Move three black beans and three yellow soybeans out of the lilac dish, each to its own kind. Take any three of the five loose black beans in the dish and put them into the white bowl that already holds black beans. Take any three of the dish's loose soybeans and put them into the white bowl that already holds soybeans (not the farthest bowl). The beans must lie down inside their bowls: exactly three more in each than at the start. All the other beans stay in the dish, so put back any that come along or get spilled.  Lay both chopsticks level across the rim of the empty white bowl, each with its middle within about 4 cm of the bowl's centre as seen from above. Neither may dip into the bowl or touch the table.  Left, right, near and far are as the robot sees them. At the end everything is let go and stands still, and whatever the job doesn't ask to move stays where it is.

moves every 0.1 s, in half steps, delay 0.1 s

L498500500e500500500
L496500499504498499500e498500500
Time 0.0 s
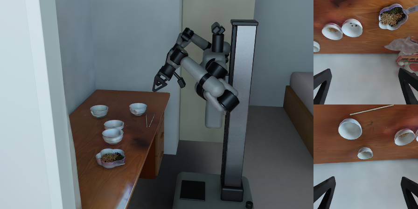C521 R515625759444583501486493401089e605623790 L497626641446583513480502402089e572622585

L489496496508494499500e496502501
L482492491512492496500e494502499
L476486486516488498500e492504499
L469484483520486497500e490504500
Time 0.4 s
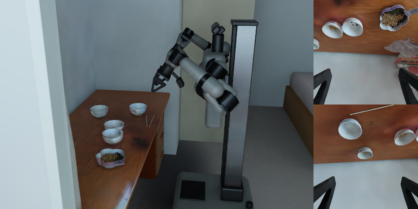C521 R515625759444583501486493401089e605623790 L494625640447583515484508402089e571622585

L464482479522484497500e488506500
L460478476525482494500e486506498
L455478473527480494500e484506498
L451478469532478495500e484508498
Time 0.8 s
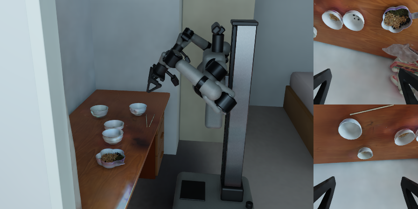C521 R515625759444583501486493401089e605623790 L487623636449583523496524403089e569623585

L446480466534478495500e482510501
L442482463535476493500e478510501
L437482461537476490500e474508500
L437484461539476490500e472508502
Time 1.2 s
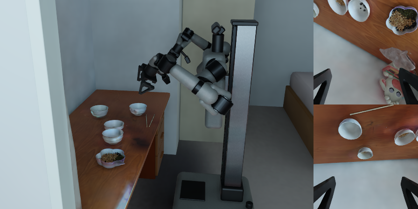C521 R515625759444583501486493401089e605623790 L476621629450580534513546412089e565625585

L433490460539474490500e472508502
L431496462539474488500e470508505
L430504464538474486500e466508505
L428510467540474486500e465506507
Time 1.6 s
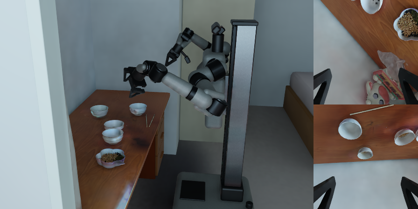C521 R515625759444583501486493401089e605623790 L463621622451574546533565431089e559627585

L427516471540474484500e463506508
L426526477537476480500e459504510
L427534485533478479500e457500511
L428538495531478479500e457498513
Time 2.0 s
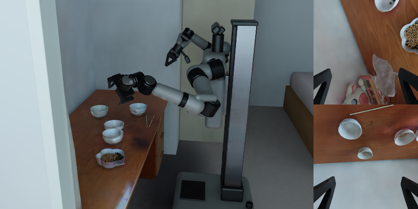C521 R515625759444583501486493401089e605623790 L446630616453567557556573461089e551628587

L432544503529478477500e458496515
L437554514527480476500e456494517
L441560521522482474500e454492517
L448564528516484473500e454488519
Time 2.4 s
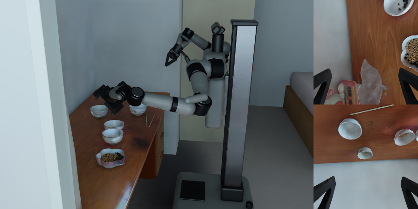C521 R515625759444583501486493401089e605623790 L435642617457565562572566481089e544627590

L453564536512486474500e455484521
L460564541508486474500e455480523
L468568541502488473500e457480523
L476570540496490474500e459478525
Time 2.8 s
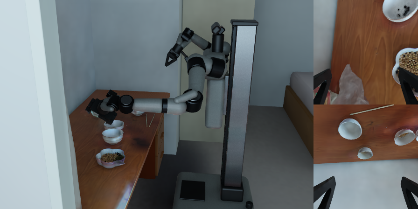C521 R515625759444583501486493401089e605623790 L428659624465569563586550493089e535624594

L482568539492490477500e462474526
L489564536488490478500e466472526
L496560527485492480500e467470525
L501556518481494483500e469468525
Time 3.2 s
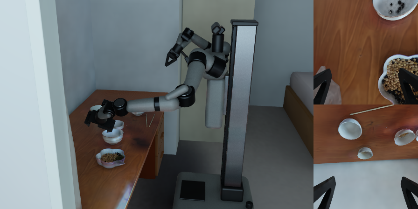C521 R515625759444583501486493401089e605623790 L427676631475579556595532497089e528620599

L503550508479494483500e471468525
L506544497476494486500e475468524
L506536489474494490500e477468524
L507532483472494492500e481468521
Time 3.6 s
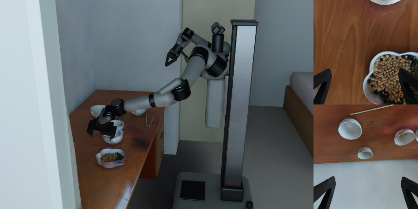C521 R515625759444583501486493401089e605623790 L430689631484590541598519497089e523614603

L504524473473496494500e483470521
L501516469473498496500e485472521
L501508465473496496500e487472518
L501504465473496498500e489474518
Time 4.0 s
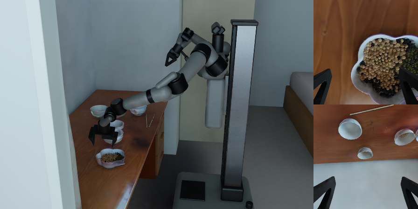C521 R515625759444583501486493401089e605623790 L432695625489597522599512497089e520608607

L499498466476498500500e492476515
L497496466480500501500e494480513
L495494470482498501500e496482511
L498494476486498502500e495486509
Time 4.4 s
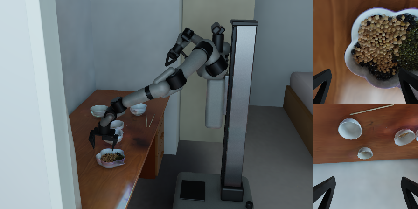C521 R515625759444583501486493401089e605623790 L433696617490599507599510497089e518604610

L498494486490500502500e497488507
L495494493e499494504
L496496499e498498502
hold
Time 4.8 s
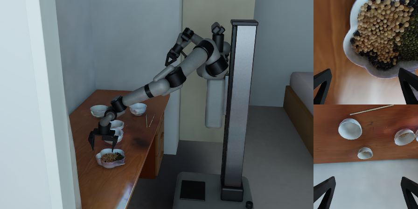C521 R515625759444583501486493401089e605623790 L433696614489599501599511497089e518603611

hold
hold
hold
hold
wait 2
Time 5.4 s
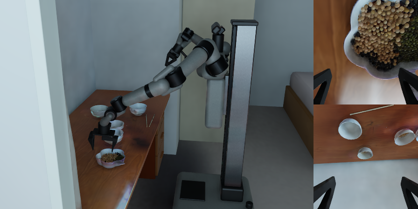C521 R515625759444583501486493401089e605623790 L433696614489599501599511497089e518603611

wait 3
L512512498498498500460
L522522499498498500460
L521532503502500500460
L510530498502498500460
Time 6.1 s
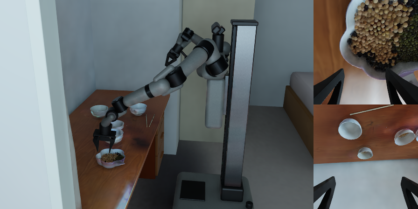C521 R515625759444583501486493401089e605623790 L434697614489599499599511497046e518603611

L508530499502498500473
L504524501502500500488
L501518508
L501516506
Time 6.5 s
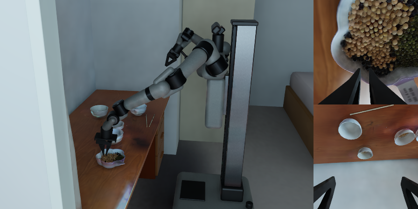C521 R515625759444583501486493401089e605623790 L435701613489599499599511498010e518605611

L503512504
L503510504
L503506504
L503506504
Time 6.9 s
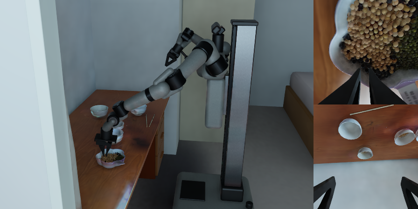C521 R515625759444583501486493401089e605623790 L435703614489599499599511498010e518606611

L503506504
L503506504
L503504504
hold
hold
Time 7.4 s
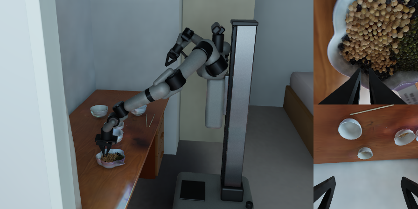C521 R515625759444583501486493401089e605623790 L436703614489599499599511498010e518606611

hold
L500508500
L500516502
L500516502
L501516504
L498512502
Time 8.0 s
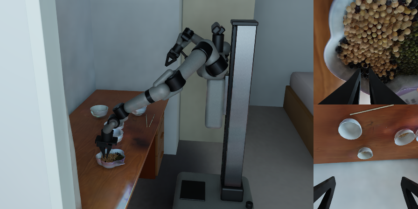C521 R515625759444583501486493401089e605623790 L436706614489599500599511498010e518608612

L498512502
L500514502
L500514502
L500512502
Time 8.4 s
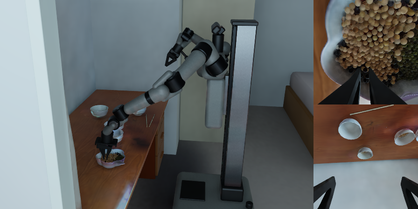C521 R515625759444583501486493401089e605623790 L436708614489599500599511498010e517609612

L500508500
hold
hold
hold
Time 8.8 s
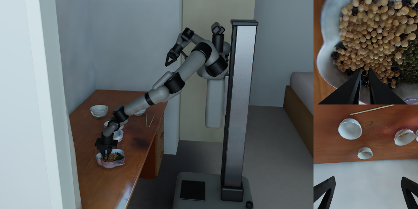C521 R515625759444583501486493401089e605623790 L436709614489599500599511498010e517610613

hold
L498502500
L498504498
L500508498
L502510500
L502506500500500500495
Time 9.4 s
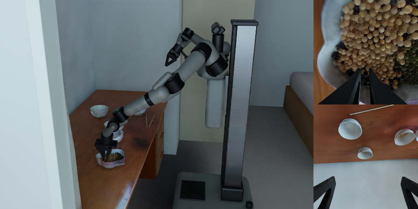C521 R515625759444583501486493401089e605623790 L435710614489599499599511498010e517611613

L500502502500500500495
hold
hold
hold
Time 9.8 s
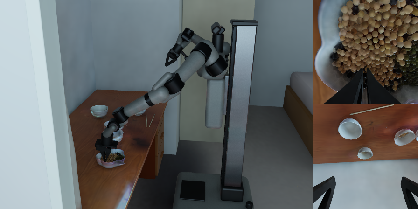C521 R515625759444583501486493401089e605623790 L435710614489599499599511498004e517611613

hold
L500498500
L500494500
L500484500
L500476498
L500458498
L499440492
L496428488
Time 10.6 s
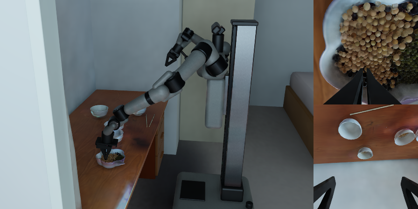C521 R515625759444583501486493401089e605623790 L436707616489599500599511496004e517608612

L498428488
L500454490
L503480491
L505496493
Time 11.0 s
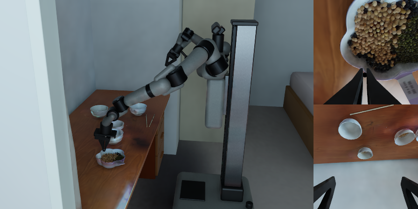C521 R515625759444583501486493401089e605623790 L434696615487599500599513496004e519602610

L507500495
L507500495
L507500495
L505498495
hold
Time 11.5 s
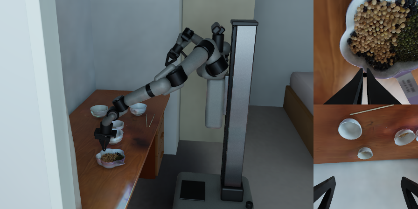C521 R515625759444583501486493401089e605623790 L435696614488599499599512497004e519601609

hold
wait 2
L500494526
L502490552
L500482589
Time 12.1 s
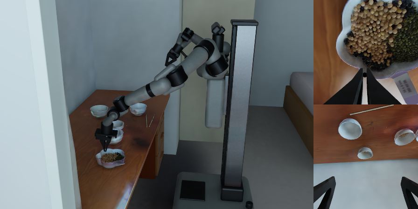C521 R515625759444583501486493401089e605623790 L437696617490600499600510499004e519601610

L495474612
L495474626
L495478626
L497486622
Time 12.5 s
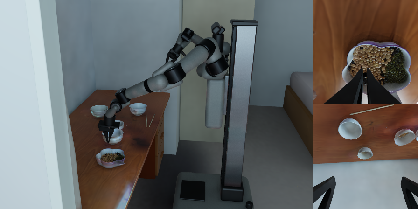C521 R515625759444583501486493401089e605623790 L438693635490600499600510499004e517599613

L499490622
L499498626
L499502626
L498512616
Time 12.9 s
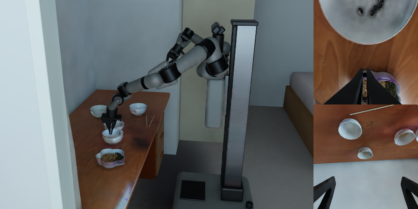C521 R515625759444583501486493401089e605623790 L438692657491600499600509499004e513601621

L498518606
L497540569
L496558541
L497568517
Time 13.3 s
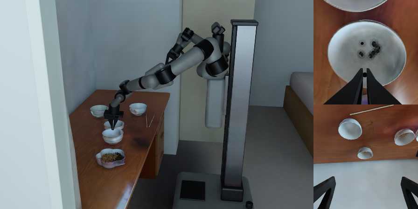C521 R515625759444583501486493401089e605623790 L439697675490600500599510498004e509606631

L495564505
L493546507
L496530511
L492512511
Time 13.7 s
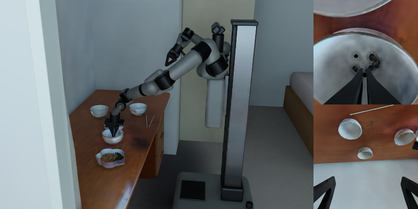C521 R515625759444583501486493401089e605623790 L440708674491600499600509499004e508613635

L491502507
L491498505
L491498505
L491498505
L491498505
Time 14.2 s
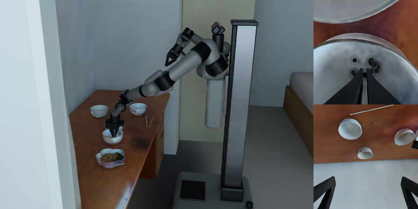C521 R515625759444583501486493401089e605623790 L439709675490600499600510499004e508614635

L495500505
L496500503
hold
hold
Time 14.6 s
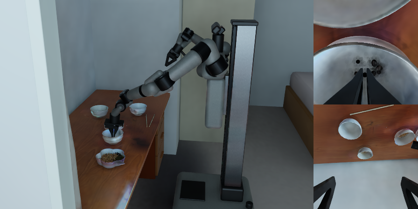C521 R515625759444583501486493401089e605623790 L439709676489599499599511498004e508614636

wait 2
L500500500500500500507
L500500500500500500507
L500500502500500500505
hold
